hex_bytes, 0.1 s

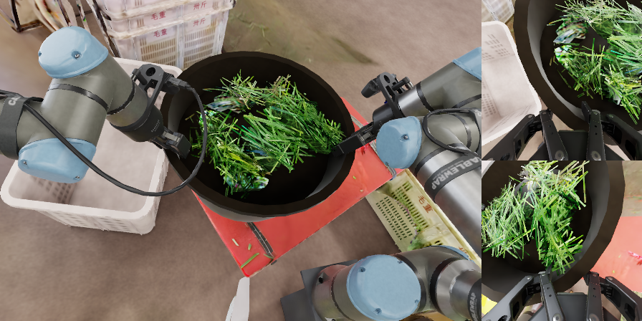R 317 584 389, -40 91 7, 73 28 62, 62. L -80 579 353, 36 92 14, 84 -26 -47, 62. Camera 857, 10 86 50, 99 -12 0

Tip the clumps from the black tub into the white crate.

83F7E581F800800800C068027BB7F0800800800C19
